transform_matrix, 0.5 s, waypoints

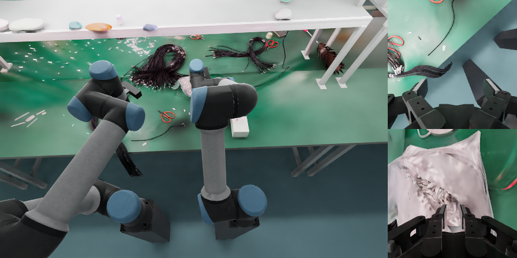R 748 -63 76, 38 0 -93, -91 -20 -37, 22. L 330 243 320, 1 -2 -100, -67 -74 1, 85. Camera -182 -23 1049, 53 -1 -85, -4 -100 -1
right matrix: 0.187 -0.907 0.376 0.748 -0.980 -0.201 0.003 -0.063 0.072 -0.369 -0.927 0.076; gripper: 0.022
left matrix: 0.743 -0.669 0.005 0.330 -0.669 -0.743 -0.017 0.243 0.015 0.009 -1.000 0.320; gripper: 0.085

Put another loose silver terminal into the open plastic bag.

right matrix: 0.187 -0.908 0.375 0.747 -0.980 -0.201 0.003 -0.062 0.072 -0.368 -0.927 0.115; gripper: 0.021
